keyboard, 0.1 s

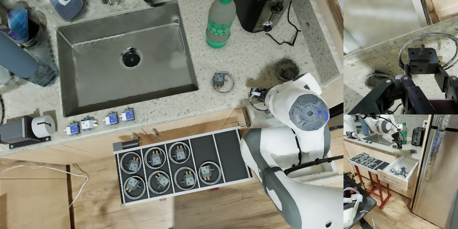R 269 774 272, 9 90 43, -98 0 21, 40. Camera 850, -6 97 26, 100 6 0

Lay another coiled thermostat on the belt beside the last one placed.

> a19 f7 s17 e3 x40
